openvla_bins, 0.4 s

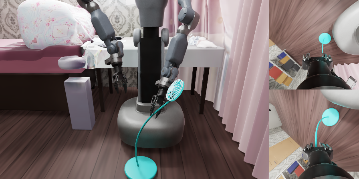R 114 155 1139, -37 89 -27, 81 45 37, 37. L -80 17 1200, 18 97 -14, 64 -1 77, 69. Camera 353, -3 -91 -40

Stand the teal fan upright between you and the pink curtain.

128 128 128 129 128 129 0 128 128 128 128 128 128 173
